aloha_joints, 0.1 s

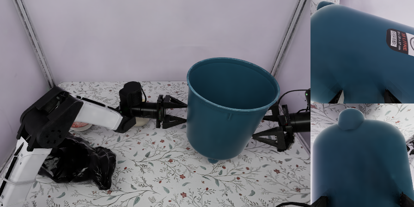R joints -11 82 54 -50 -64 106, 284 -299 178, 28 86 -43, -95 32 2, 94. L joints -39 135 86 50 58 -108, 350 -79 169, -14 -99 1, 28 -3 96, 52. Camera -172 4 651, 77 2 -64, 1 -100 -1
[-0.687, 2.357, 1.509, 0.865, 1.018, -1.889, 0.55, -0.199, 1.423, 0.950, -0.879, -1.116, 1.844, 1.00]

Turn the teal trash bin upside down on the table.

[-0.729, 2.321, 1.499, 0.862, 1.022, -1.884, 0.55, -0.162, 1.407, 0.966, -0.895, -1.199, 1.831, 1.00]
